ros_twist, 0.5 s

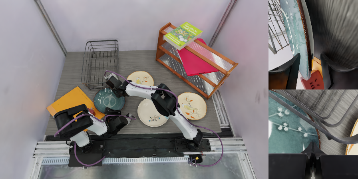R 356 127 32, 55 24 -80, 57 -81 15, 0. L 222 198 26, 86 7 -50, -50 0 -87, 39. Camera -194 16 980, 52 1 -85, -2 -100 -2

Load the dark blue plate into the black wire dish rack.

right_twist: {linear: {x: -0.001, y: 0.001, z: -0.001}, angular: {x: 0.01, y: 0.00, z: -0.01}}
right_gripper: {position: 0.000}
left_twist: {linear: {x: 0.000, y: 0.002, z: -0.003}, angular: {x: 0.00, y: 0.01, z: 0.00}}
left_gripper: {position: 0.000}
